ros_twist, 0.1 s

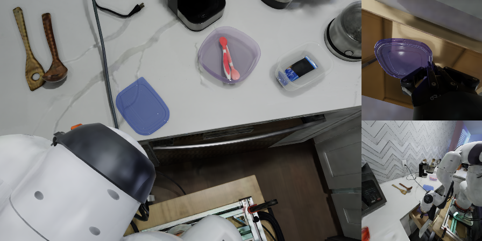R 286 281 -153, 13 -8 -99, -22 97 -10, 7. Camera 136 -28 763, 26 -7 -96, -26 -96 0

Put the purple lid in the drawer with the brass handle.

twist: {linear: {x: 0.000, y: 0.002, z: 0.006}, angular: {x: 0.00, y: 0.00, z: 0.00}}
gripper: {position: 0.000}
